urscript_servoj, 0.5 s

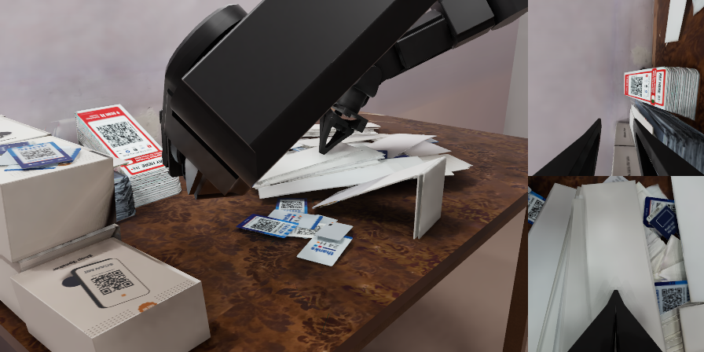R joints -58 28 93 -68 -57 20 32, 481 -79 52, 18 46 -87, 93 -36 1, 0. L joints 23 -47 -60 77 -39 34 -13, 504 273 158, 95 -29 5, 5 -2 -100, 39. Camera -189 734 358, 68 -65 -33, -69 -72 -1
servoj([-1.0074, 0.4857, 1.6145, -1.1930, -0.9951, 0.3550, 0.5567]) # right
rq_move(255) # right
servoj([0.3960, -0.8144, -1.0466, 1.3473, -0.6836, 0.5908, -0.2259]) # left
rq_move(155) # left

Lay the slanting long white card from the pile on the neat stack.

servoj([-0.9989, 0.4951, 1.6207, -1.2056, -0.9973, 0.3467, 0.5620]) # right
servoj([0.5342, -0.8760, -1.1138, 1.3471, -0.5464, 0.5352, 0.3617]) # left
rq_move(152) # left
